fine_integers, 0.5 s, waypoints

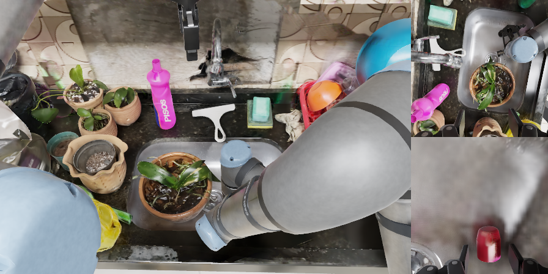R 424 -102 20, -10 -5 -99, -90 -43 11, 50. L 555 12 551, 1 0 -100, -99 -15 -1, 56. Camera -2 -45 948, 63 4 -78, 3 -100 -3
42356,-10212,1950,25815,-16205,-907,5044,55525,1188,55075,-23829,20412,-108,5610

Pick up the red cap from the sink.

42241,-10032,1732,25812,-16254,-909,4607,55527,1177,55082,-23895,20337,-110,5630
